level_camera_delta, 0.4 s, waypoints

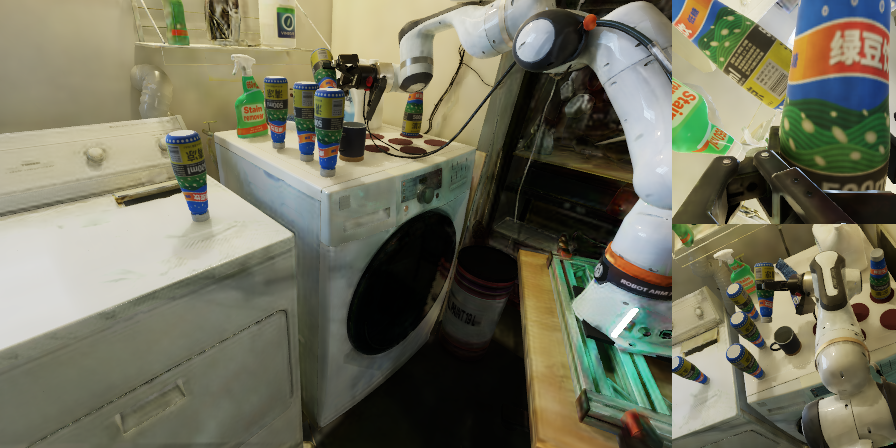R -38 89 1076, -96 -2 -26, 17 -79 -58, 68. Camera 308, 2 49 87, 100 -4 0

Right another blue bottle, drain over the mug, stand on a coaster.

R517498508411503477460
